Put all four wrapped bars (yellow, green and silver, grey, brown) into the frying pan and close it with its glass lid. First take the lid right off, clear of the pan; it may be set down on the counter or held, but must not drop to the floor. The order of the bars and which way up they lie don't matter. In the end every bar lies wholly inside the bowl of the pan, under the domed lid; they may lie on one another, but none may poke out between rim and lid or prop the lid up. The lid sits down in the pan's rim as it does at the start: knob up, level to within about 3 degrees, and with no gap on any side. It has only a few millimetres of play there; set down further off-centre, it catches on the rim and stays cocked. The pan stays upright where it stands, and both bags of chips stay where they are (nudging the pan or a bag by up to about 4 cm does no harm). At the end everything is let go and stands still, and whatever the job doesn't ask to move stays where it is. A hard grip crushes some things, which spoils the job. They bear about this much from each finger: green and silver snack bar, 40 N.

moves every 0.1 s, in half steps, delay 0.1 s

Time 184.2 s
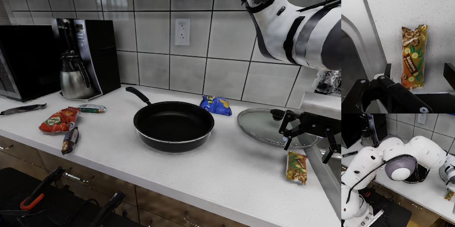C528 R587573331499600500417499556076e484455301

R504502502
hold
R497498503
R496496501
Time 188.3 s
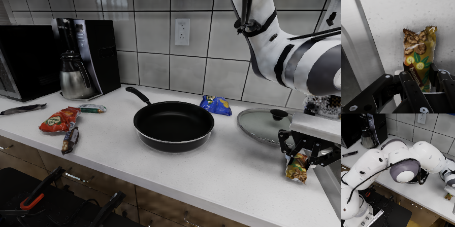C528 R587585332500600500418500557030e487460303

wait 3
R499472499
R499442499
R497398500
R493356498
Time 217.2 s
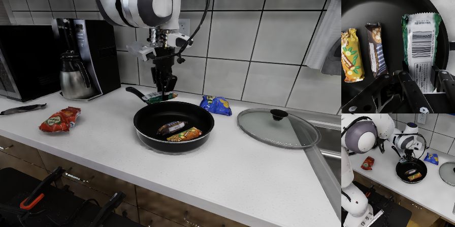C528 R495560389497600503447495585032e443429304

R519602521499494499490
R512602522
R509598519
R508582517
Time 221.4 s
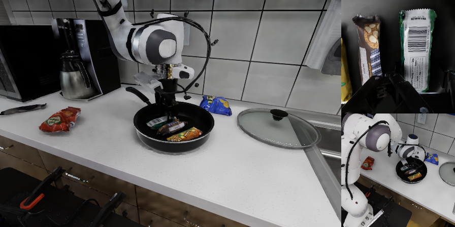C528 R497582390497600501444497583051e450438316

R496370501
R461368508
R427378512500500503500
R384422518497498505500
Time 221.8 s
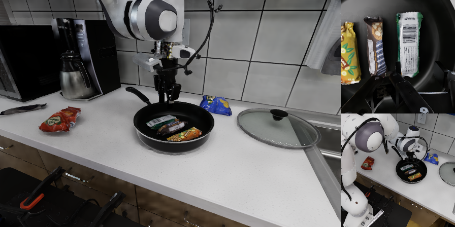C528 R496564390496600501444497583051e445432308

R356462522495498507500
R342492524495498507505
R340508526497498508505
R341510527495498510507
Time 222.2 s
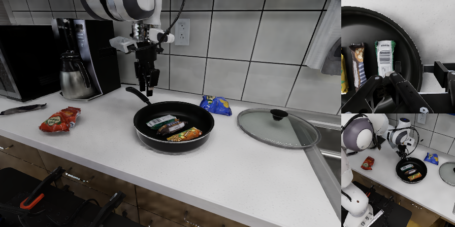C528 R476556393494600498443498582054e438428303

R341506527497498511500
R343500529498500513500
R341498530498500513500
R341498530498500513500
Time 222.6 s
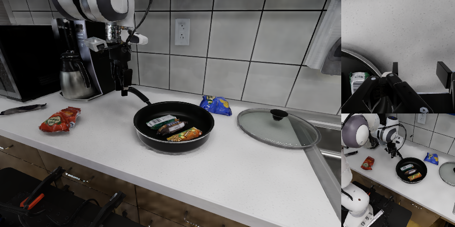C528 R452558397490599495442499581058e433427303

R341498530498500513500
R340500531498500513505
R340500534495500512505
R338502538495500512506
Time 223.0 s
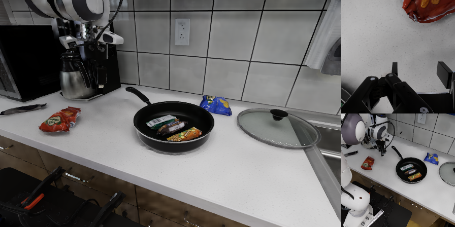C528 R429557399487599493441498580062e429427304

R338504544495500515500
R336508548495500515500
R336510551493502517500
R334512552492502515500
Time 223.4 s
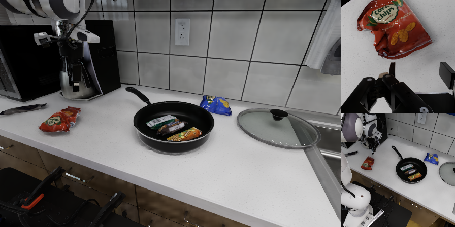C528 R406556401484598491440498580065e425428307

R332514552492502515500
R329514552492500515505
R326514552491500516505
R327516550491500516505
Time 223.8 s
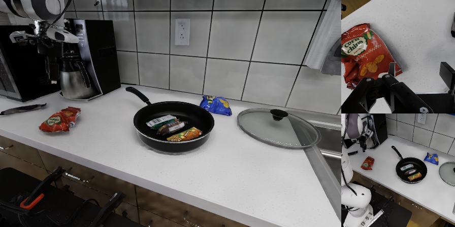C528 R384556405480597488439497579069e421431313

R329516552491502516500
R345534546491502516500
R359548541492502515500
R388574534492502512500
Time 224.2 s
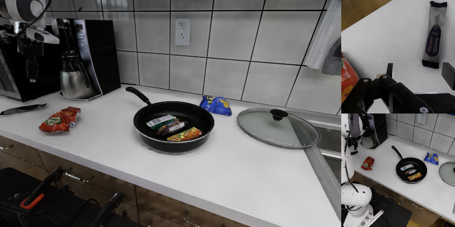C528 R362557408476596485438497579072e417437321

R409594528494502511500
R435596526498504510500
R452592527500504508500
R465566526501504507500
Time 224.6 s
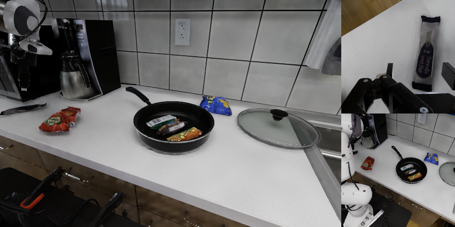C528 R351567408474595482438498578072e414443328

R473540527503504506500
R477522529504502504500
R479514527504502504500
R479514524
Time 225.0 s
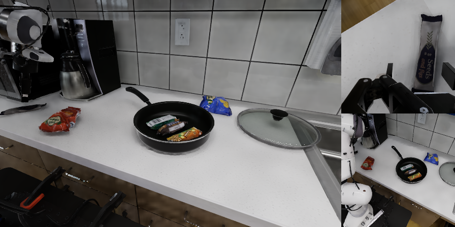C528 R350572409473594481438498579072e413446331

R479516522
R482518519
R488516514
R491510508
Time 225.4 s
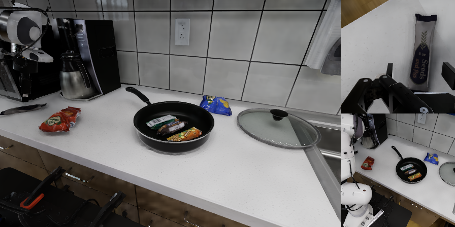C528 R348573411472594482438497579072e413447332

R496502504
hold
R501494499
R503496497
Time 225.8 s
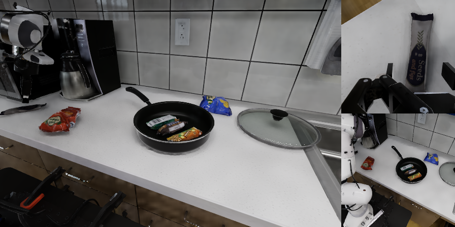C528 R347574412471594483439496579072e412449334

R503496495
R503498495
R503498495
R503498495
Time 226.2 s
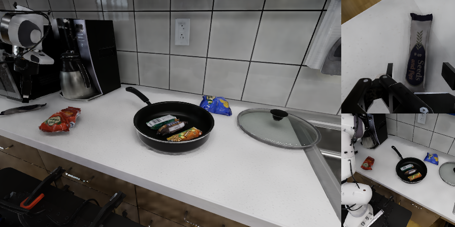C528 R347574412471594483439496579072e412449334

R503498495
R503498495
R503498495
R503498495
R503498495
R504496496
R504496496
R503496497
R503498497
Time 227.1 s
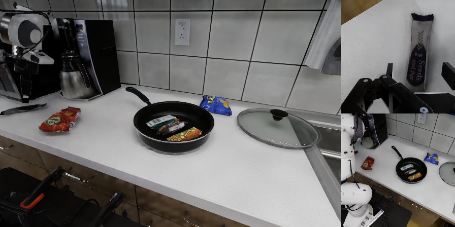C528 R347574412471594483439496579072e412448334

hold
hold
hold
hold
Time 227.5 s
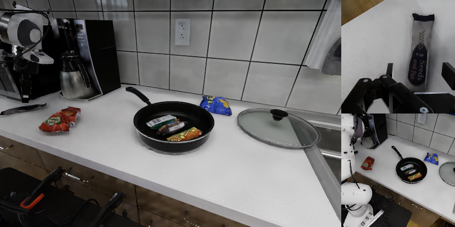C528 R348574412471594483439496579072e412448333

hold
R488514508504496502500
R479528513508492503500
R475548514508492503500
R470566511505494503500
R471570510
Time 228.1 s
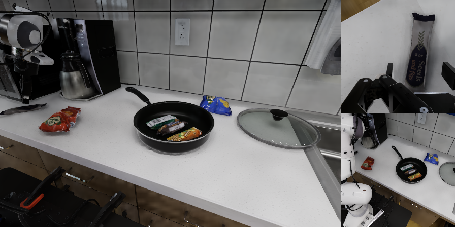C528 R347576412471594484437494577072e412449334

R475564511
R481546515
R485530519
R486518521
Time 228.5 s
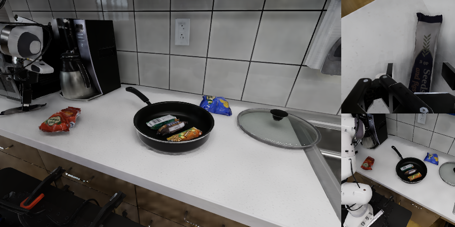C528 R345583410470594483436493577072e411452336

R488512522
R488512522504500499460
R486514521504500499460
R489514518503500500460
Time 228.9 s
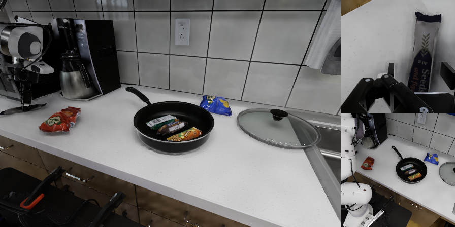C528 R344583411470594484436493576063e411453337

R492514512501500499460
R497510508501500499460
R501504504501502499463
R501500501500502500473
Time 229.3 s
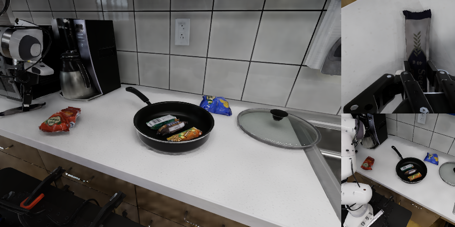C528 R343585413470594485435492576027e410454338

R501500499499502499474
R503500497499502499474
hold
hold
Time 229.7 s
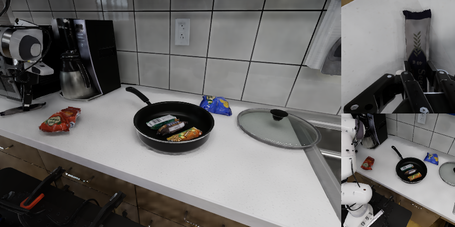C528 R343585413470594485436492576027e410455338

hold
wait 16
R507472499
R514444501
R521402505
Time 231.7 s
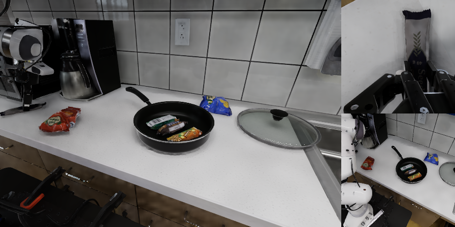C528 R344584413471594485436493577027e410454338

R526366511
R539356508503498503490
R550362501503494503490
R576400486501486504490
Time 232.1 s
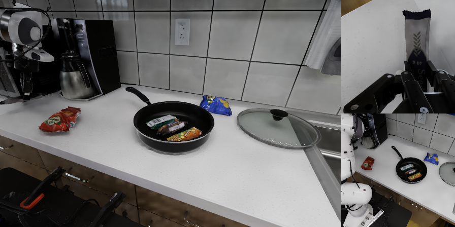C528 R348570415473595484435494576027e412448333

R598434471500476506490
R621464461500468506490
R633476456498462507490
R640478455500458506490
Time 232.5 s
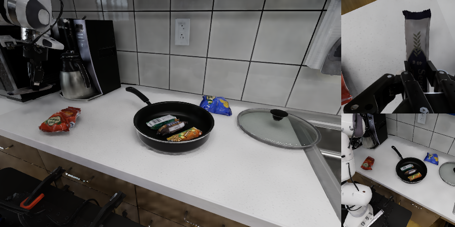C528 R364561413475595481427495568027e417441327

R641476454501458504490
R643474455503456503490
R643474455503456503490
R643474455503454503490
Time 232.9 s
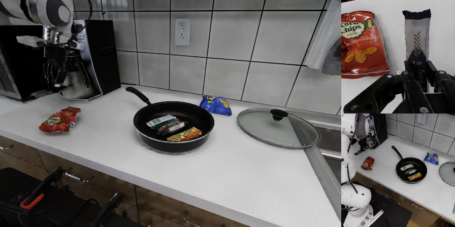C528 R387561407479594474415496552027e424438323

R642474458504454502490
R641476459504454502490
R641476459504456502490
R639476461504456502490
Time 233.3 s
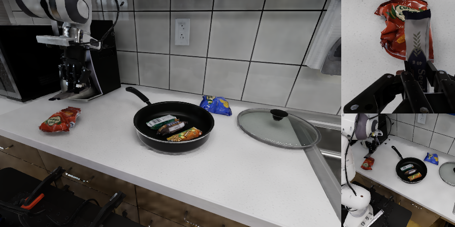C528 R410560401486594469406497533027e428435318

R639478461504454504490
R639478461504454504490
R641478462505454503490
R639478463504454502490
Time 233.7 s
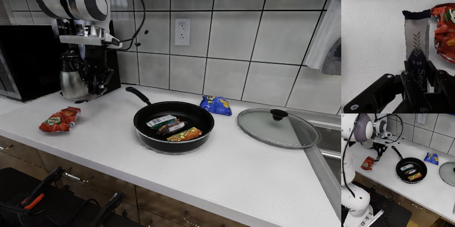C528 R433558395492594467401497513027e432433315

R638478465504454502490
R636478466504454502490
R636478466504454502490
R638480468505454503490
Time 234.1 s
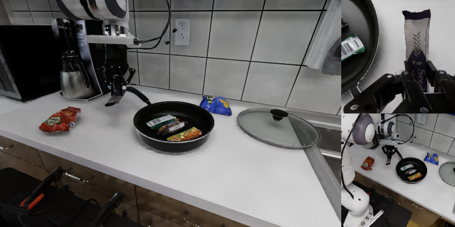C528 R456557389500594465400497492027e436431311

R639482469505454503490
R639484472507452502490
R639486478508452503490
R636488480510454502490
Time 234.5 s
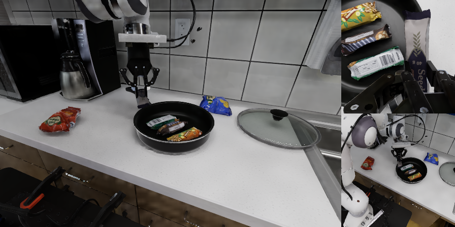C528 R479556382507593464404496472027e440431309

R633490483510454502490
R610510490510458502490
R588530496510464502490
R549558507508472500490
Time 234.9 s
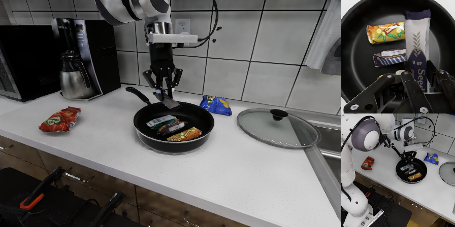C528 R499555377513593467411496454027e444431307

R520580517507480502490
R502592520507486502490
R495594521507490502490
R496578520508492500490
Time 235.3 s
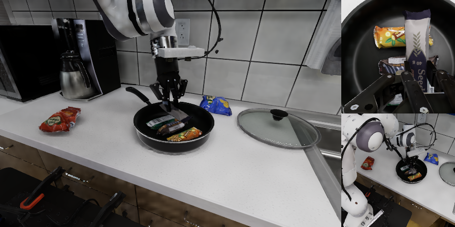C528 R503565375515593468415496447027e447433310

R499562520508496500490
R500536521508496500490
R500518524508498500490
R501506526510498499490
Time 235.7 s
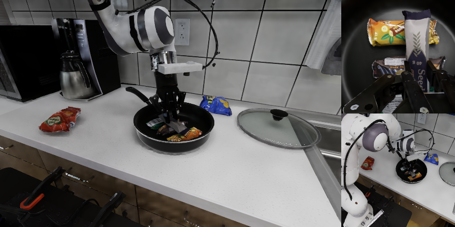C528 R503575374515593468416495446027e449436314

R503502527510498499490
R501500526510498499522
R501500526510498499522
R502502520507498499522
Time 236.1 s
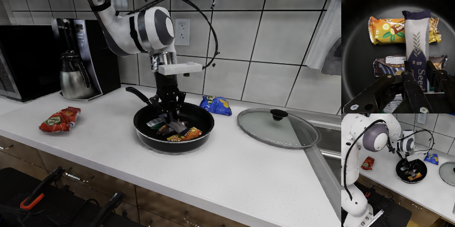C528 R503575375515594469416496446031e450436314

R499502511504498499513
R498502507
R497502503
hold
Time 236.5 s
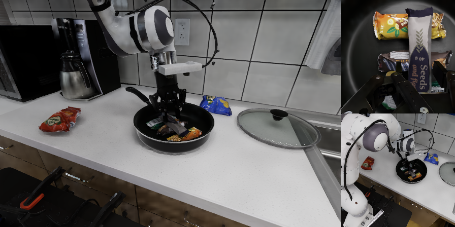C528 R503575377516595472417498445049e449436314

hold
hold
hold
hold
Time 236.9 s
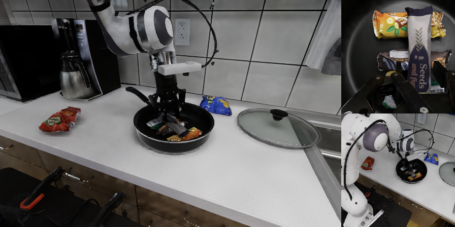C528 R503575377516595472417498445049e450436314

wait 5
R500472500
R500442500
R513404502501506501500
R523368498503510503500
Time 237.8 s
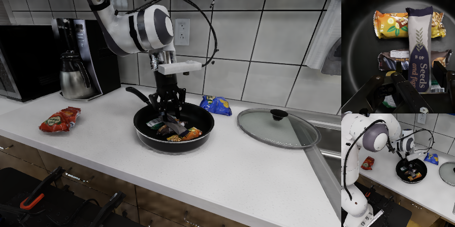C528 R503573378517595473417499445049e449436313

R559374500508528509505
R591396502515542514505
R619436503519552515509
R637470506520558517505
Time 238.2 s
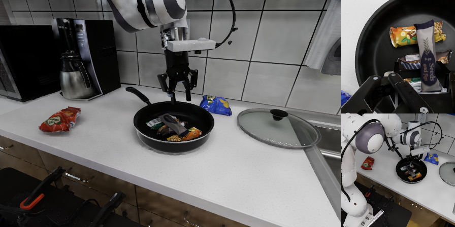C528 R513557379513596477409502458055e449433307

R644492513522560515508
R645504523523562514500
R644508532523562511508
R644508537525564507505
